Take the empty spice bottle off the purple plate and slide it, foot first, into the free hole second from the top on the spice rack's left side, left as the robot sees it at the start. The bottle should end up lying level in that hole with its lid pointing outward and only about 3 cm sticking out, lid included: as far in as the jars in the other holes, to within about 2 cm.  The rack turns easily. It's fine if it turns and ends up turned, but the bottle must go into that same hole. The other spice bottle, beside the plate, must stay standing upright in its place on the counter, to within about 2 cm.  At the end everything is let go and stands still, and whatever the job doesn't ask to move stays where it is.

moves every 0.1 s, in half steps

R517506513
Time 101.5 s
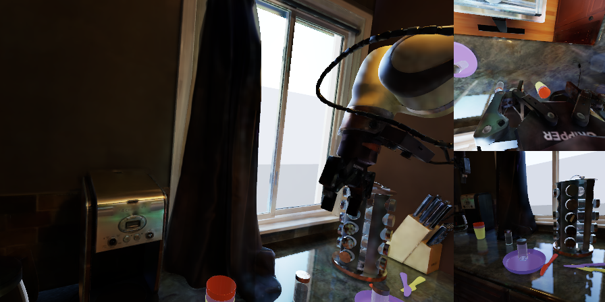C505 R561542369479597489416476451087e654473286

R534510526502496498500
R558518542502494496500
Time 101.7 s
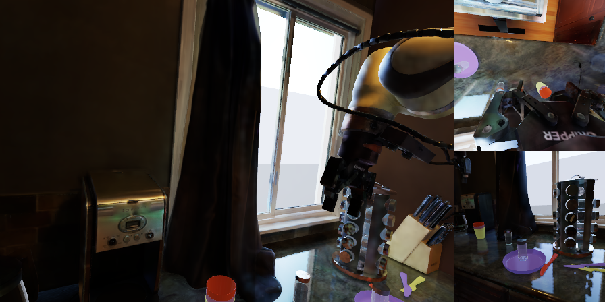C505 R562543371479597489416476451087e654473286

R575522555504492496500
R571522552502492496500
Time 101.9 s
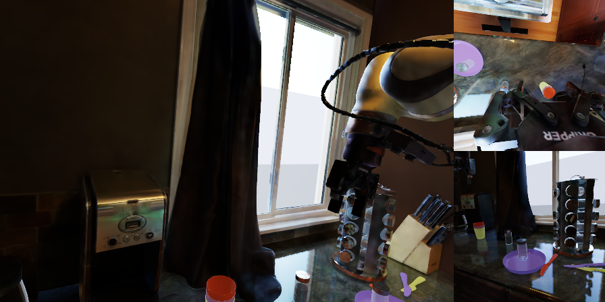C505 R567544375480597489417478450087e655472287

R573524553502492496500
R575526553504490494500
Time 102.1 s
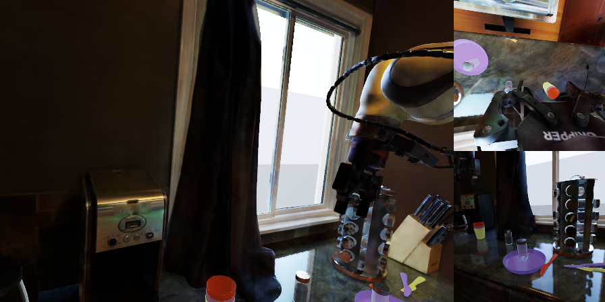C505 R572546378481598490417478448087e654472287

R579528557504490494500
R580530559504490494500
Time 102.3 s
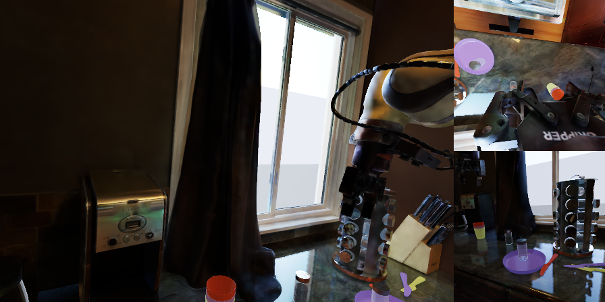C505 R578548382483598490418480447087e654472287

R580532561504490494500
R578534563504488494500
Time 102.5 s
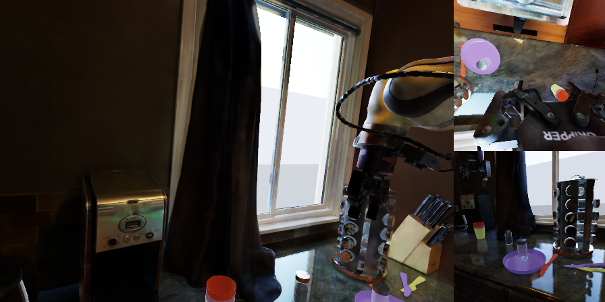C505 R584550386485598490418482445087e653472288

R578536565506488494500
R576538567508488495500
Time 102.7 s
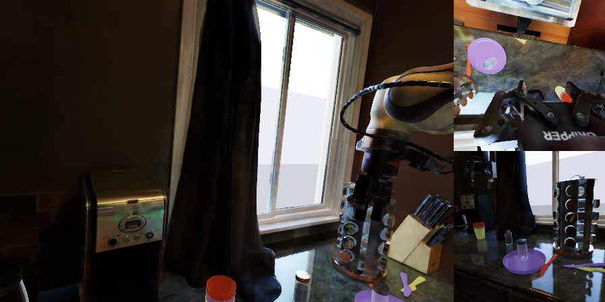C505 R590552390486599490420483443087e653471289

R576540567508488495500
R574544565508488493500
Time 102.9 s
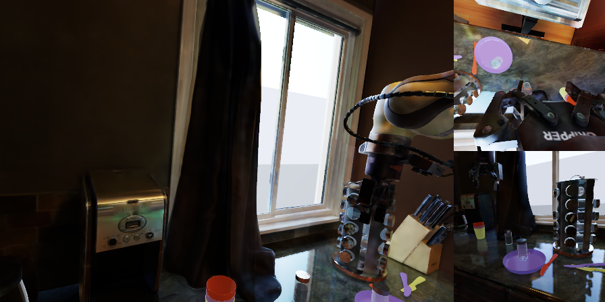C505 R595555394488599491421485441087e652470291

R574546565508488493500
R574548563508486493500
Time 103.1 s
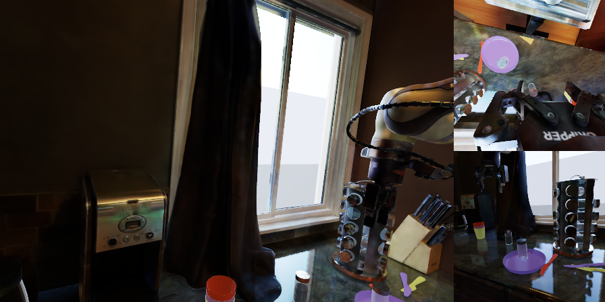C505 R601558398490599492422488439087e651469293

R574552563508486493500
R572554561508486493500
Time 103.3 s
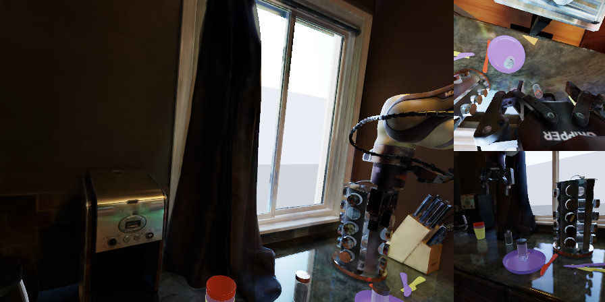C505 R606562402492599493424490436087e650468295

R570556560508484493500
R567564558509484491500
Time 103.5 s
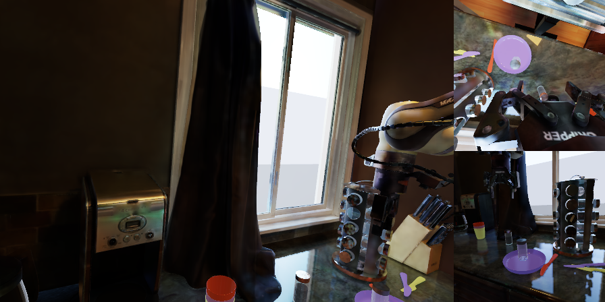C505 R611566405494600495425492434087e648467298

R565570554509482489500
R561572550509482489500
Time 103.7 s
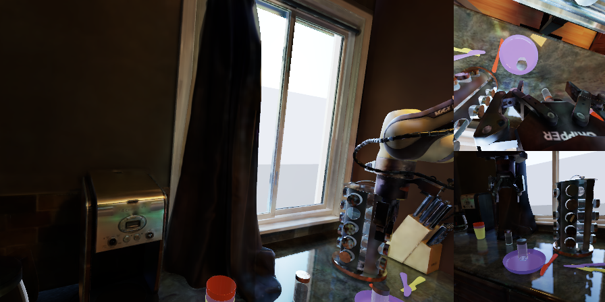C505 R615571409497600496428495431087e647466301

R544554539506486492500
R534550532506490494500
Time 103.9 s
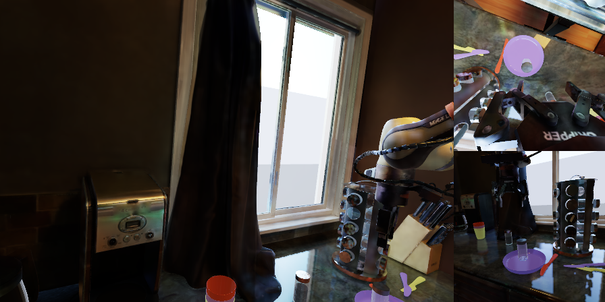C505 R618575411500600497430497429087e646465304

R528546528504494496500
R525544524504494498500
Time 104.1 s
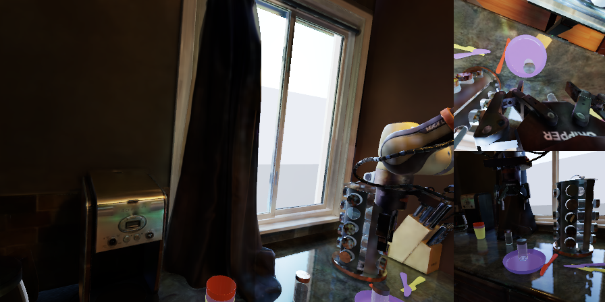C505 R619578412500600497430498428087e645465306

R525542522504496498500
R523536519504496498500
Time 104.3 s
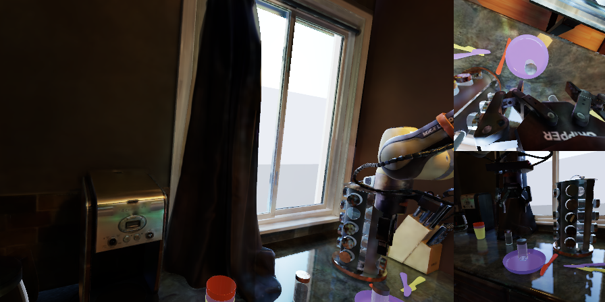C505 R620581413501600497430498428087e644464309

R519526517504496500500
R515522515506496500500
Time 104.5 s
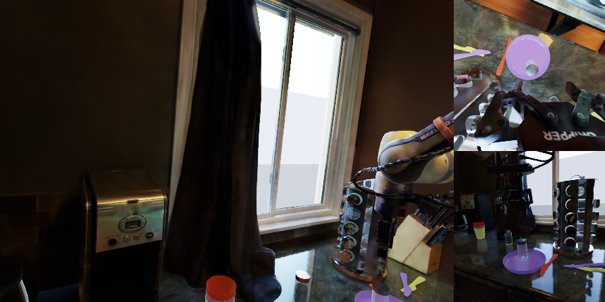C505 R621583413501600497431498428087e643464310

R513520513506496500500
R511520511506496500500
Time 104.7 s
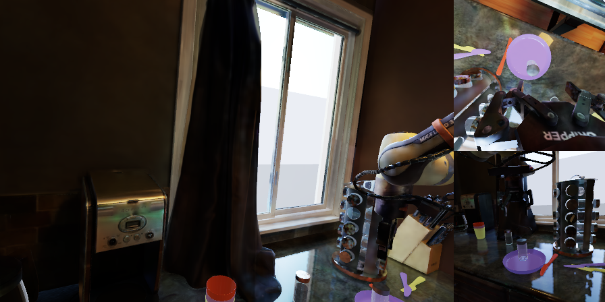C505 R621584414501600497431498428087e643464311

R511522509
R511522511
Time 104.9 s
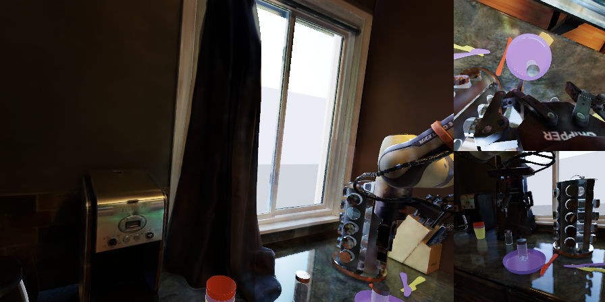C505 R621586413501600497431499428087e643464311

R511518511
R511512511
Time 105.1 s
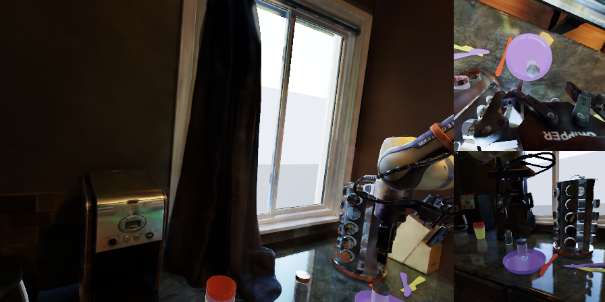C505 R621587414501600497431499428087e642464312

R509506511
R509504511
